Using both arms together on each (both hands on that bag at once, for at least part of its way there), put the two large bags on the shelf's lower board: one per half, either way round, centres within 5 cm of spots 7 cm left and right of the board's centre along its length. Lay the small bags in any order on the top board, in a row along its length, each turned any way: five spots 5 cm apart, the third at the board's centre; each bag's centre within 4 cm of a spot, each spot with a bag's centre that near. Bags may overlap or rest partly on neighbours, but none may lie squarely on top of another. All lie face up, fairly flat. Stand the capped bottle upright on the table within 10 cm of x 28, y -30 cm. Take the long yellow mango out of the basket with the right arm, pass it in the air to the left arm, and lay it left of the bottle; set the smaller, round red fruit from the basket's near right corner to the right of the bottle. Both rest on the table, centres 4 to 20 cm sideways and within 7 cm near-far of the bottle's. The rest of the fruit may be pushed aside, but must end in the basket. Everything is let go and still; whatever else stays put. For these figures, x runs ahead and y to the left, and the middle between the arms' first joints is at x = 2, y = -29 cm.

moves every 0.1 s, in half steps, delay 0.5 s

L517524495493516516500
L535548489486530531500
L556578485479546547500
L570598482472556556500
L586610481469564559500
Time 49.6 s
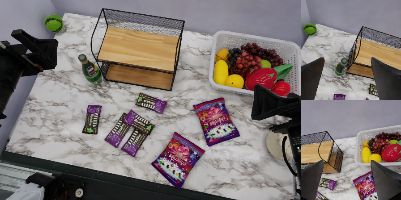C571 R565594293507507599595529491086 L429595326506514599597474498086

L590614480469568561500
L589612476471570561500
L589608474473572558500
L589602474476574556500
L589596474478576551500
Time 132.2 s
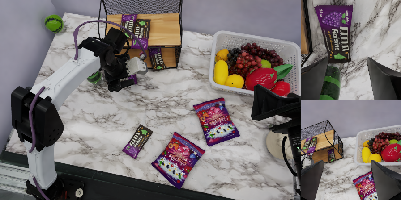C571 R565594293507507599595529491086 L465680337525596509522503402072

L497496495
L498496498
hold
hold
hold
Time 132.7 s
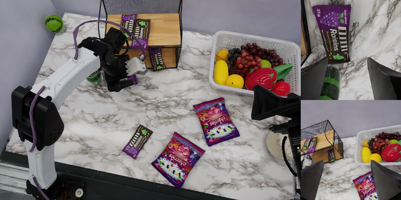C571 R565594293507507599595529491086 L465680337526596506521501402072

hold
hold
L517512515503508493500
L533522530504514487500
L539534543504516487500
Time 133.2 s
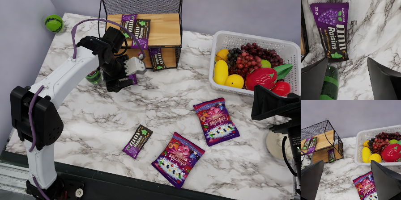C571 R565594293507507599595529491086 L464680336527596505521499402072

L540542549504514487500
L534544546506508491500
L529540541507506493500
L518532529507502495500
L512528518507502495500
L503526504505502497500
L496532491502500498500
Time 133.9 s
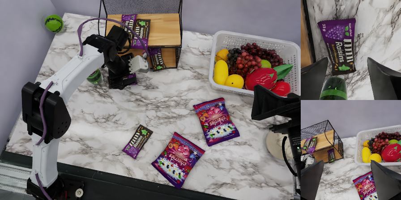C571 R565594293507507599595529491086 L469685341532595503514498401072

L494524489
L496516491
L496516491498500500460
L496516491498500502460
L495516493498500502460
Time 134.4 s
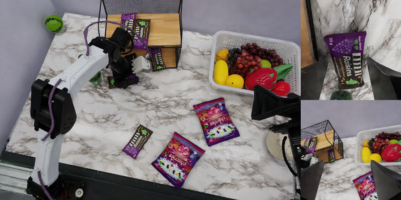C571 R565594293507507599595529491086 L471691344534594504513500401072

L494516491498500502468
L494516491498500502468
L495516493498500502468
L495516493
L495516493
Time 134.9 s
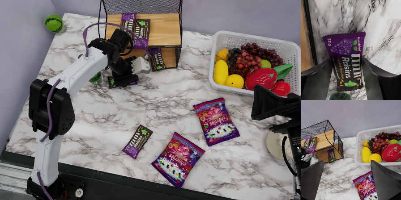C571 R565594293507507599595529491086 L471691344535594504513500401053

L495500476
L494484458495498505490
L495468442495498505490
L495452434495498505490
L502436438
L511422445
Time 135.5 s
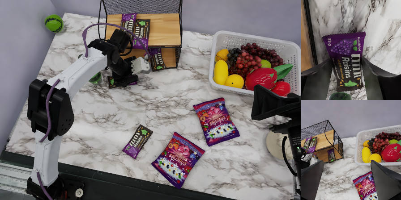C571 R565594293507507599595529491086 L471691344536593505513501401053

L514428467506498499490
L508442480506498499490
L504460489
L502470491
L502472491
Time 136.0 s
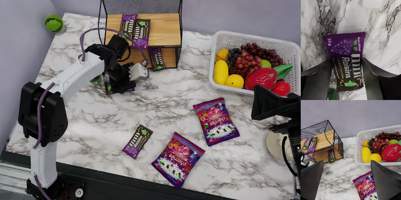C571 R565594293507507599595529491086 L469689335534594501512497401053

L502472491
L503472493
L503474495
L502484498
L500496500
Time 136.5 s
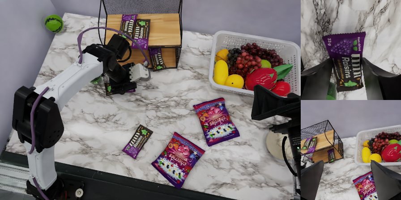C571 R565594293507507599595529491086 L470685333534594502512498401053

L498506500
L498508500
L500508500
L500508500
L500508500
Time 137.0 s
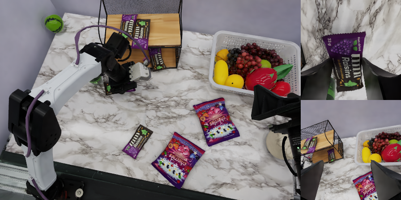C571 R565594293507507599595529491086 L471680332534594504513500401053

L500508500
L500508500
L500506500
L500506500
L501490485502488498490
L502472469505474495490
L498442449508462490490
L502398447519456484490
R487496517511504524464 L503376463528450476490
R476492533523508546464 L497380476530446476490
R446522558526506568475 L491402487526442477490
R423550572524502581500 L488420492522440479490
